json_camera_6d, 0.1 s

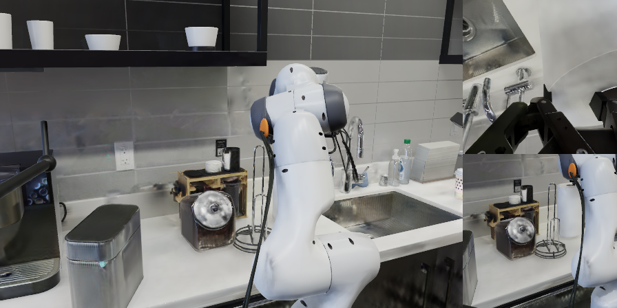R 275 -15 1494, -1 75 66, -100 -4 3, 41. Camera 617, 0 -97 -23
{"arm": {"position": [0.275, -0.015, 1.494], "rotation": [-0.050, 0.660, -0.749, -0.999, -0.040, 0.032], "gripper": 0.041}}

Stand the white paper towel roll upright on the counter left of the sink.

{"arm": {"position": [0.273, -0.005, 1.495], "rotation": [-0.038, 0.680, -0.732, -0.999, -0.030, 0.024], "gripper": 0.001}}
